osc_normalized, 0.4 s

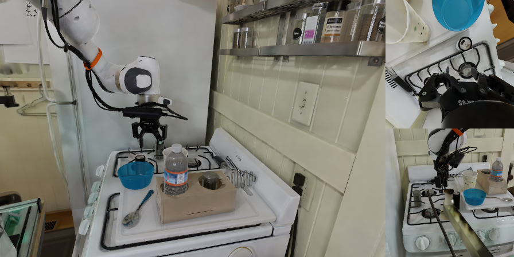R 484 233 128, -1 -7 -100, -79 62 -4, 67. Camera 258 -543 492, 45 83 -32, 89 -46 6

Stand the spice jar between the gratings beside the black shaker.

[0.333, 0.492, -0.026, 0.064, -0.042, 0.002, -0.56]
